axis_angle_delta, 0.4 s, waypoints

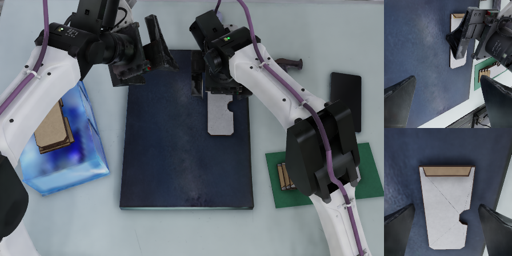R 441 -56 45, 33 -2 -94, 1 -100 2, 83. L 421 84 177, 42 -51 -75, 3 -82 57, 84. Camera -4 2 880, 39 1 -92, 2 -100 0

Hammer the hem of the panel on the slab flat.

right position: -0.2 -0.2 0.9; rotation: -0.16 0.98 -0.12 0.6; gripper: 8.4
left position: 0.0 -0.1 0.1; rotation: -0.99 -0.13 -0.04 0.2
